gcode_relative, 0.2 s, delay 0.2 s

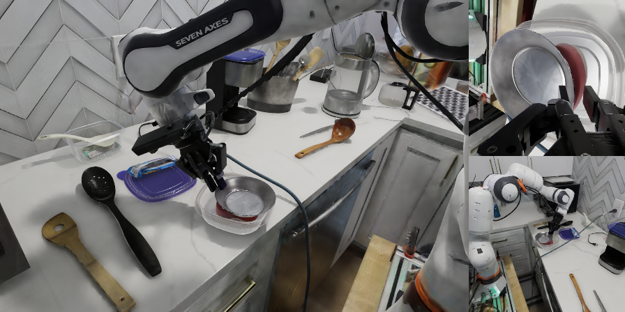R 471 99 72, -53 -13 -84, 82 18 -55, 22. Camera 152 509 476, 47 -70 -53, -80 -59 6

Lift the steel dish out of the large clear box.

G91 G1 X0.3 Y0.3 Z-0.2 A0.1 B0.1 C0.0 S22.0
